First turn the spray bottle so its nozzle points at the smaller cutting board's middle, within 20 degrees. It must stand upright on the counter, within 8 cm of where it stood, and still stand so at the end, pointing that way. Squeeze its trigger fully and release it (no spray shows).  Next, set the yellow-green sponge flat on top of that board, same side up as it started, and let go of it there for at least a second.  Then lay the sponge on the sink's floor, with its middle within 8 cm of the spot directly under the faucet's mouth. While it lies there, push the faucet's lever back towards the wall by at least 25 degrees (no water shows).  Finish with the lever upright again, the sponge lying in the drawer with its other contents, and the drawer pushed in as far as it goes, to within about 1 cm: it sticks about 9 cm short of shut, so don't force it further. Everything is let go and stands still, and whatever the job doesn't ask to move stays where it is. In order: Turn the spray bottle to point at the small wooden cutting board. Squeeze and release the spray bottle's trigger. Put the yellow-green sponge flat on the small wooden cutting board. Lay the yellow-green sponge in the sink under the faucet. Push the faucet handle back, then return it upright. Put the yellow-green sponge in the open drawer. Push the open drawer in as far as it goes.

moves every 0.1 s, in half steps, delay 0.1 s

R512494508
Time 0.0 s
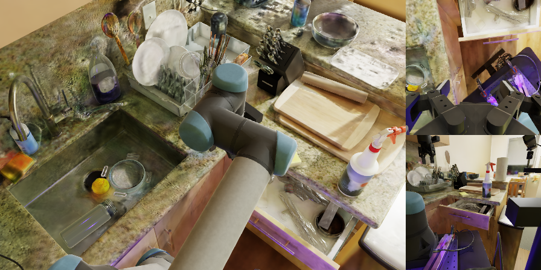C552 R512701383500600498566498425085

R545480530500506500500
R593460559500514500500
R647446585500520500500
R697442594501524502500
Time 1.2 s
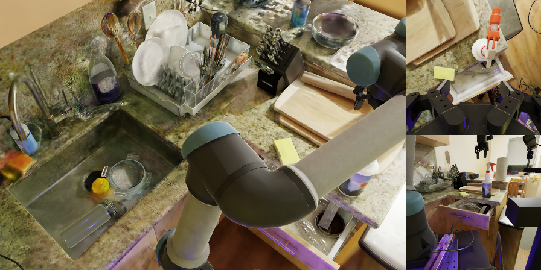C552 R615688406500600500532500405085

R551514488
R512508495
R499504498
R500504500
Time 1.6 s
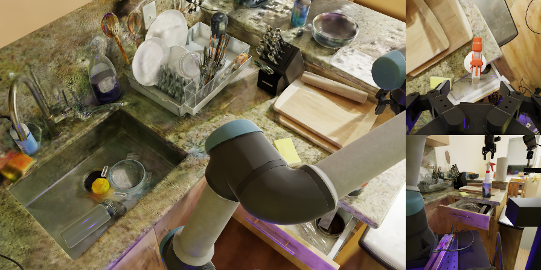C552 R626690404500600500529500404085

R500504500
R500504500
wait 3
R499514498500504500490
R499524496500506500490
R499532496500506500481
R499528496500504500490
R497528497502504499480
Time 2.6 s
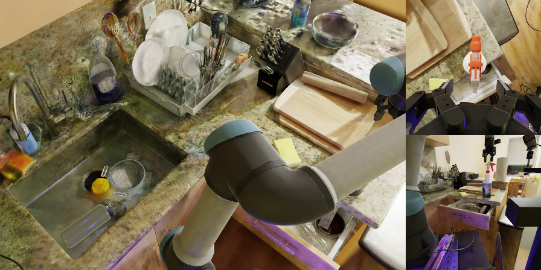C552 R626695404499600500527500404070

R497526497500504497488
R499516498500502497490
R499514498500500500488
R499514498500500500489
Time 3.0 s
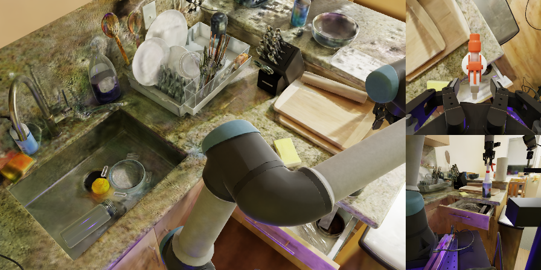C552 R626699404500600500525500403054

R499516498500500500489
R499510498502500499460
R497506500502500499460
R497502500502500499460
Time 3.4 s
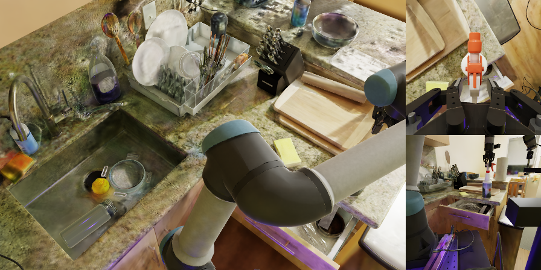C552 R626702404499600500525500403037

R500498500500500500469
R500496500500500500483
R500496500500500500487
R500496500500500497487
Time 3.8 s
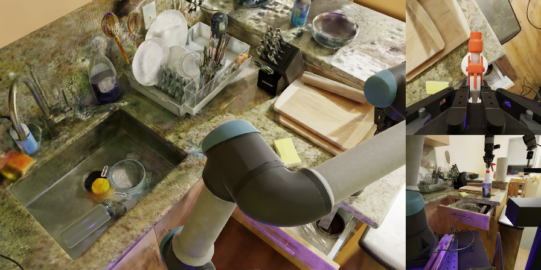C552 R626703404499600500525500403012

R500496500500500497487
R500490500
R500486500
R500488500500462500490
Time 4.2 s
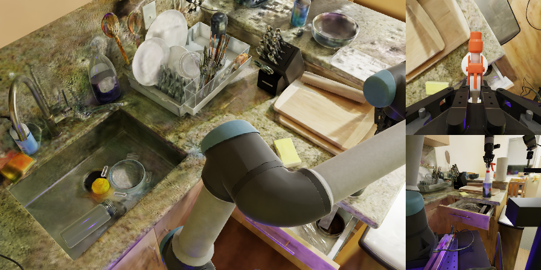C552 R626702403500600500525500403012

R500494500500424500490
R500496500500394500490
R501498502500394500490
R501498502500394500490
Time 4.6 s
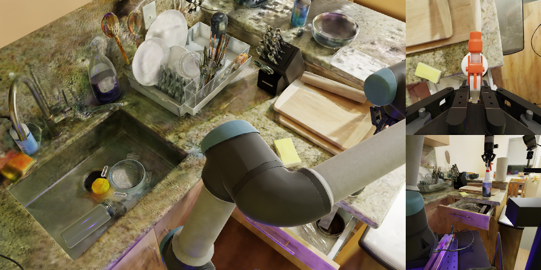C552 R625701403499600500566500425012

R501498502500396500490
R501496502502394499490
R501496502502394499490
R501502502502432499490
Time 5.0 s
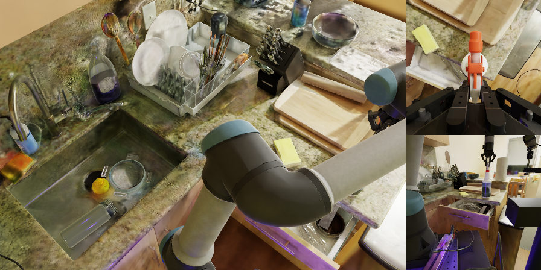C552 R625701404499600500598501482012

R500506500500472500490
R500508500
hold
R500502500500500500540
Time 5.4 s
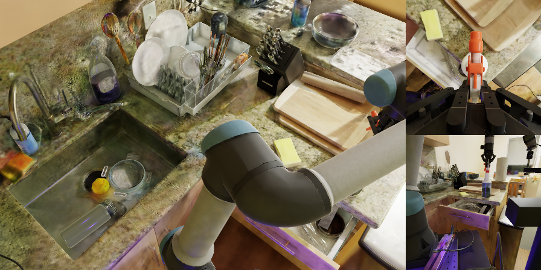C552 R625702404499600500600501503012

R500500500500500500540
R500500500500500500540
R500500500500500500540
R500488500500500500540
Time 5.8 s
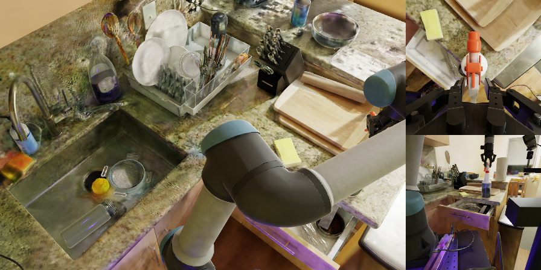C552 R625702404499600500600501503040

R500476500500500500539
R500466500500500500528
R501468502500500500516
R503482500500500500505
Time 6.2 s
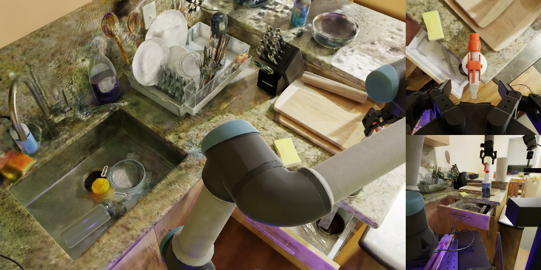C552 R625698404500600500600500503082

R503494500
hold
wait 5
R497500497507514496500
R495500494515528495500
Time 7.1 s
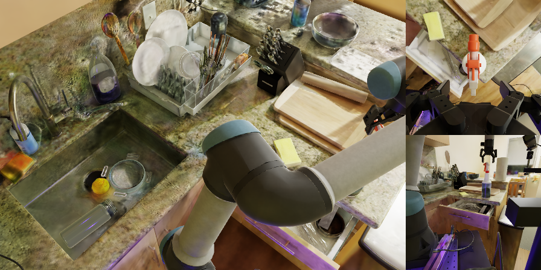C552 R626696404500600500600500502085

R493500492522538495500
R493498492523536493500
R493498492522536492500
R491498492521536490500
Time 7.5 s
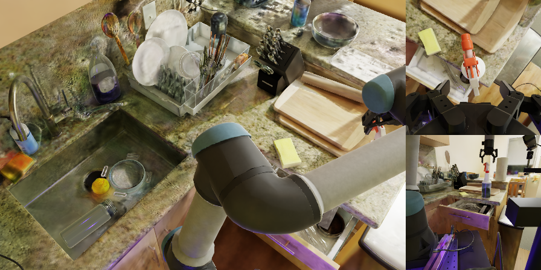C552 R625697403505599512598498481085

R491500492521538490500
R489500494522536489500
R490500495522536489500
R489500496521536487500
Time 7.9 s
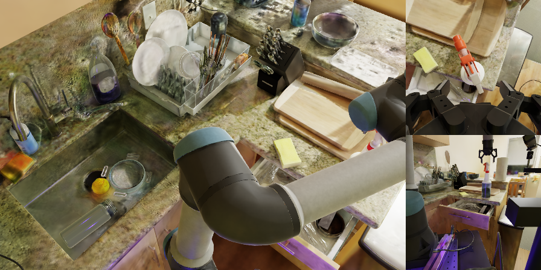C552 R624697402515596523591496459085

R487502498521536487500
R485502497521536485500
R484502500521536485500
R484502500520536483500
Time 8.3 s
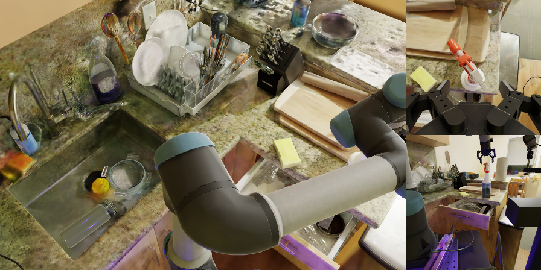C552 R622697401529591530579495439085

R484504503518534482500
R481506503517534480500
R481506506517534480500
R480506507517534480500
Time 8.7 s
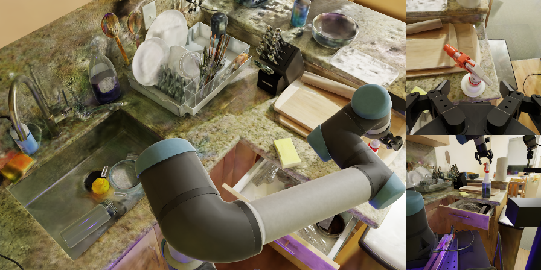C552 R620698402546583532563495422085

R482506510516534478500
R482508510514534477500
R488510510513534478500
R489512512513534478500
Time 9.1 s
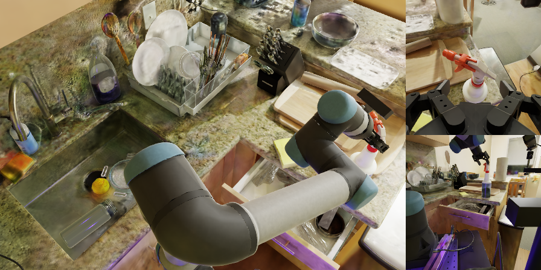C552 R618699403564572528544496410085

R494510508508522488500
R494510508506518489500
R498510507506518489500
R499512511508522485500
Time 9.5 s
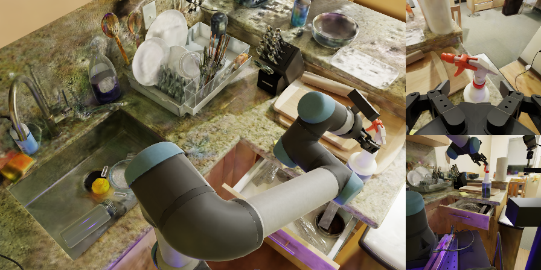C552 R617701405574564521529497404085

R500508506503514492500
R500508506500510494500
R501508504500510494500
R502508509503512492500
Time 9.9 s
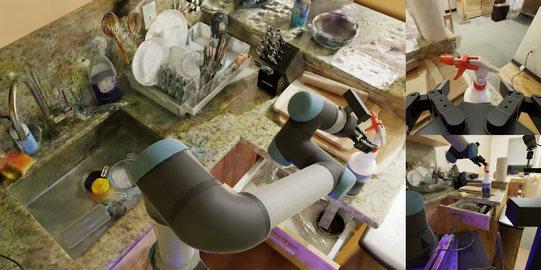C552 R617702406579559515520498402085

R501504507505512493500
R501504507503510495500
R502502506502508496500
R502502506502506496500
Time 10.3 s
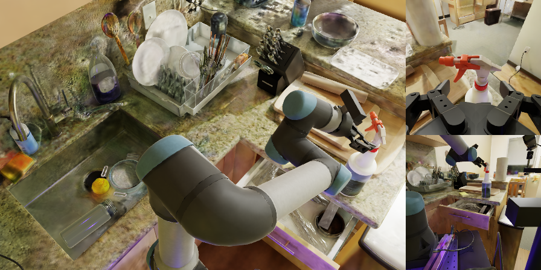C552 R618703407582556510513499401085

R501500504502506496500
R501500504502504496500
R502500506500504497500
R502500506500504497500
